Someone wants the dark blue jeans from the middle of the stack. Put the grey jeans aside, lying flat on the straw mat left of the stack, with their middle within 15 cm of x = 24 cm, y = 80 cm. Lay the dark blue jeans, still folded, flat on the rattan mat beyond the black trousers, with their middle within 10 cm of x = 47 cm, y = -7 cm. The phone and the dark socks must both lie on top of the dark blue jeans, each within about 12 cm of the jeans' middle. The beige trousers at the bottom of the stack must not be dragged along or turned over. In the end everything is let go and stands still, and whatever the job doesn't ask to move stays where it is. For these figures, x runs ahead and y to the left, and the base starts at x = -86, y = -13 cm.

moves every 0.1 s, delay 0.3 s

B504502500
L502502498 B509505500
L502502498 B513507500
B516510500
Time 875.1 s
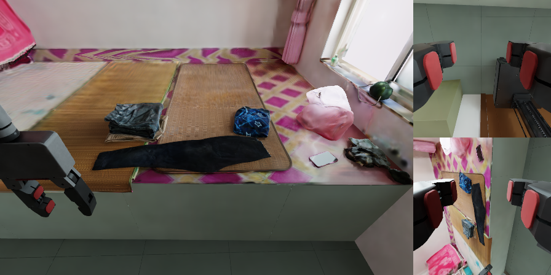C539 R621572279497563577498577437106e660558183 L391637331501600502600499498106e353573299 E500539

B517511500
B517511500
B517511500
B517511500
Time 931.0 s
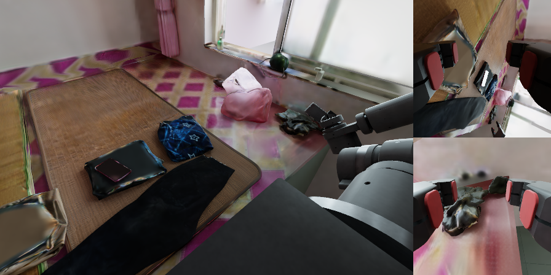C540 R655643451549551571564534431106e645547339 L303613284504550587503413550106e352588159 E460540

R515522513
R509516509
R504508505
R501502502
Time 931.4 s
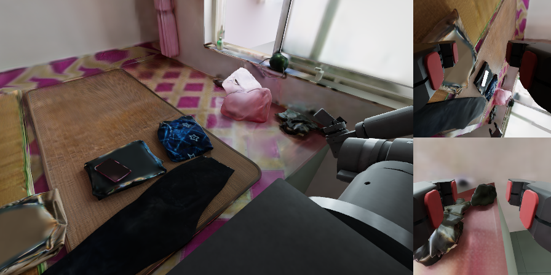C540 R670653453555550567558535426106e646556337 L303613284504550587503413550106e352588159 E460540

hold
hold
R501505504
R502509509
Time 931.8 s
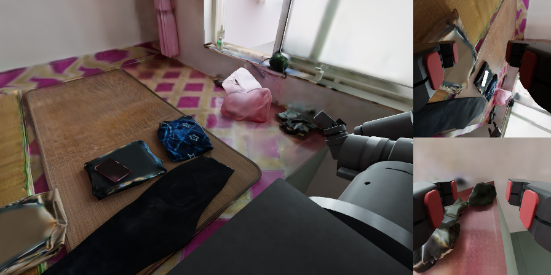C540 R672656455554550567558535427106e646562336 L303613284504550587503413550106e352588159 E460540

R503517515
R505521520501501500500
R504521518
R502519514
R502516509
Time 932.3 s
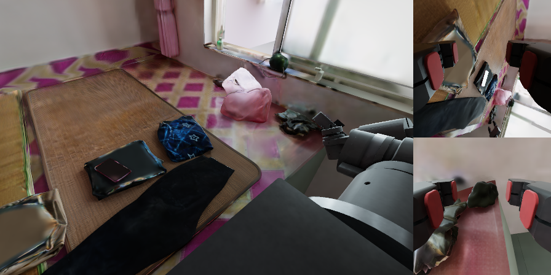C540 R674661460555550567558535427106e645569335 L303613284504550587503413550106e352588159 E460540

R501514505
R501513503
R501512502
R500507501500500500460
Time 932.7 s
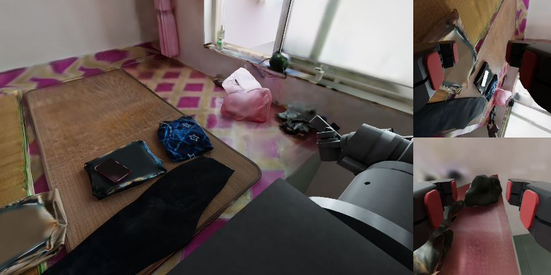C540 R675668464555549567557536426106e642580336 L303613284504550587503413550106e352588159 E460540

R499503500499499500460
R499501500499499500460
R499500500500500500460
R499500500500500500460
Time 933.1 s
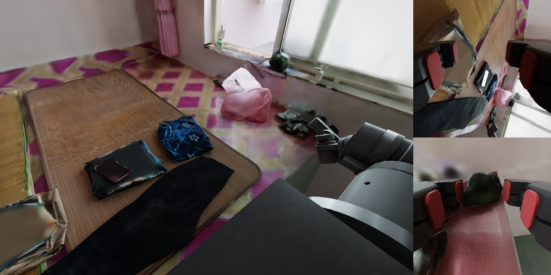C540 R676671465555549567557536426067e640583336 L303613284504550587503413550106e352588159 E460540

R500500499500500500460
hold
hold
hold
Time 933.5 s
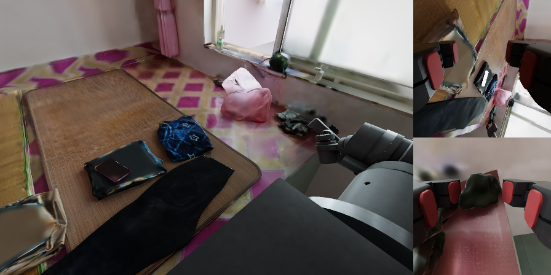C540 R676672465555549567558536427060e641582336 L303613284504550587503413550106e352588159 E460540

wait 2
R499493500
R498486499
R497472498
R497460496
R494456496
R490459496500499500490
R478466496499496500490
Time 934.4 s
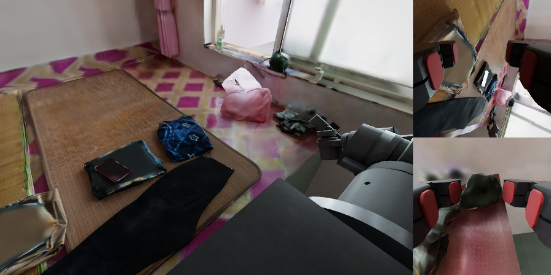C540 R674664464555550567558536427060e643576336 L303613284504550587503413550106e352588159 E460540

R469470496499494500490
R449477497499490500490
R433482498498486500490
R426485497498484500490e495475506
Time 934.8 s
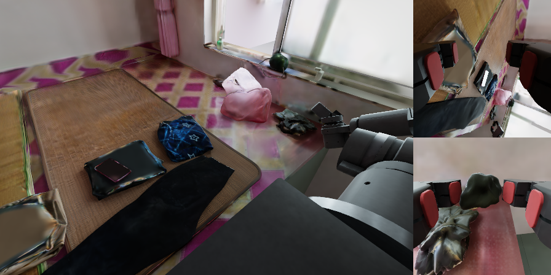C540 R667648463552550569561535429060e646561337 L303613284504550587503413550106e352588159 E460540

R426485497498485500490
R426486497498485500490
R424484498499485500490
R424487496499485500490
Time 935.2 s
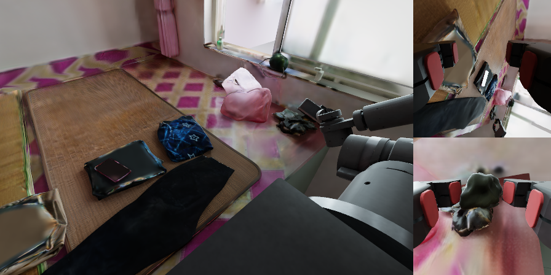C540 R639641462537553577573534441060e645552338 L303613284504550587503413550106e352588159 E460540

R423488495499485501490
R424489494499484500490
R424490493499484500490
R424492492499484500490
